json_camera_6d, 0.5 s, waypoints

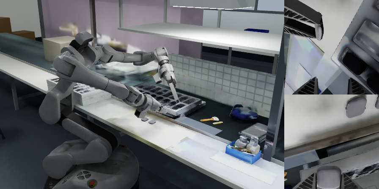R 126 88 1779, 55 23 81, -62 -53 58, 35. L 211 30 1818, 27 88 -39, 27 32 91, 44. Camera 810, 0 -94 -34
{"right": {"position": [0.126, 0.088, 1.779], "rotation": [-0.558, 0.817, 0.143, -0.625, -0.527, 0.576], "gripper": 0.035}, "left": {"position": [0.211, 0.030, 1.818], "rotation": [-0.922, 0.355, 0.153, 0.272, 0.317, 0.908], "gripper": 0.044}}

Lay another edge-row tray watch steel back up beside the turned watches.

{"right": {"position": [0.113, 0.122, 1.798], "rotation": [-0.614, 0.731, -0.298, -0.696, -0.324, 0.640], "gripper": 0.030}, "left": {"position": [0.211, 0.046, 1.823], "rotation": [-0.632, 0.535, 0.561, 0.603, -0.115, 0.789], "gripper": 0.044}}
